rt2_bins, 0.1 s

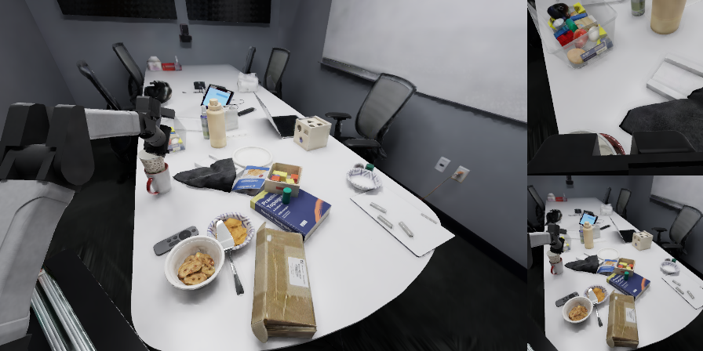R 502 404 162, 51 56 -66, 61 -77 -18, 5. Camera 163 -281 580, 67 45 -59, 58 -82 4

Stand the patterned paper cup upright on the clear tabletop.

0 127 127 132 128 128 128 246
